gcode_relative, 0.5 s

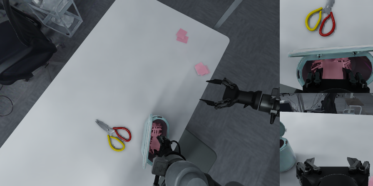R 297 -334 173, 78 21 -59, 26 -96 0, 89. L 313 -26 116, 22 -4 -97, 44 -89 14, 54. Camera 436 -37 762, 12 -18 -98, -77 -63 2

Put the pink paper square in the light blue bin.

T2 G91 G1 X4.0 Y-0.9 Z-29.9 A0.0 B0.0 C0.0 S49.7
